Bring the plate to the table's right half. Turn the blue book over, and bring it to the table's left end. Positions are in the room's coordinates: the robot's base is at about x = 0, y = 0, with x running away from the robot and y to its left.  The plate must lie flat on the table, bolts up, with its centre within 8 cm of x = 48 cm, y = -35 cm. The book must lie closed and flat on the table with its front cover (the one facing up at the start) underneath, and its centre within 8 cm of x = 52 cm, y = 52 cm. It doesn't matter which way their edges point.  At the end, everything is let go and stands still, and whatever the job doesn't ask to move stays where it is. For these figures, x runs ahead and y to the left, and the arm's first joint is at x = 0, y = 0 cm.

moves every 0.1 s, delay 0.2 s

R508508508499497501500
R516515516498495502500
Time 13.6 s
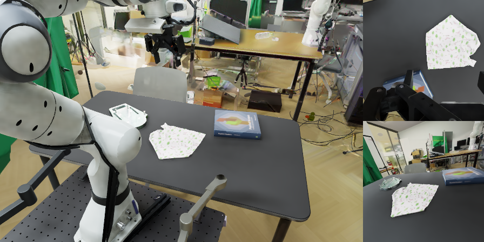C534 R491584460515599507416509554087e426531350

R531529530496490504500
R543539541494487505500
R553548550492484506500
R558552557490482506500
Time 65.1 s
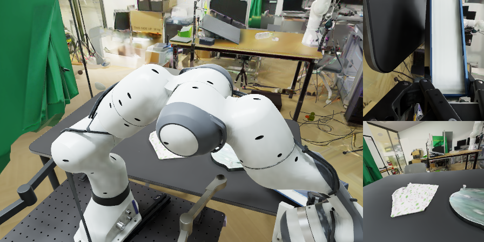C534 R609669391540535584512406533044e507557358

R482432532473510518490
R494433526472508517490
R503436519471507516490
R510440513472507515490
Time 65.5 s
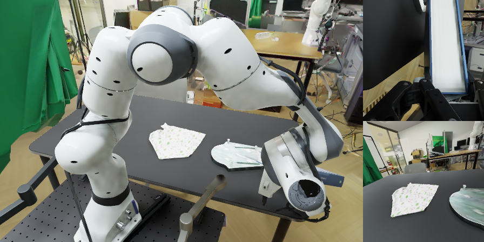C534 R603652407536562570530422555044e492536375

R516442509472507514490
R522443507473507512490
R527442508473506510490
R529439511474504509490
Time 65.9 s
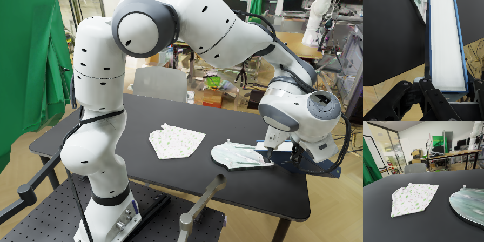C534 R602638416521586547541448575044e483530385

R528436517475501508490
R531432525476499507490
R532433533479497503490
R533436539481496501490
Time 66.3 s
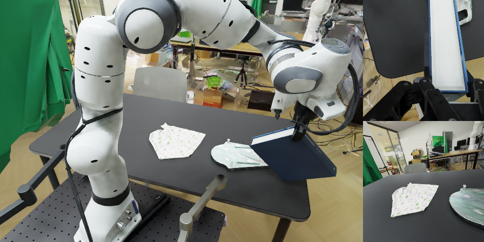C534 R600628422503598520543481588044e484530390

R532447534486497498490
R530457525490498497490
R530468513495500495490
R529473502498501494490
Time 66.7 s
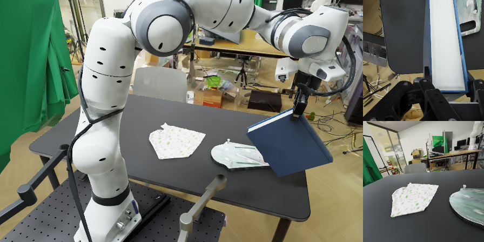C534 R600618433495600502537500593044e489534395

R528475497499502493490
R525475495499502493490
R523473497500502493490
R522473499500502493490
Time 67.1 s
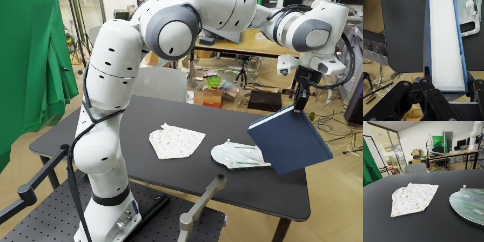C534 R602618434493600500536503593044e492536397

R519475500500502493490
R514481501500501495490
R508490501500501497490
R502498501
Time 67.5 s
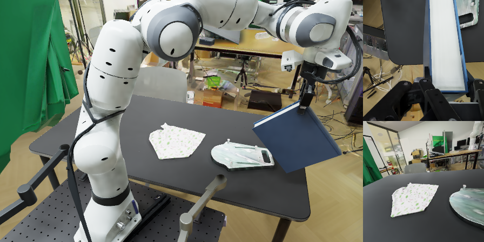C534 R607612434499600500538501593044e493536397

R499503501
R499505500
R499504500
hold
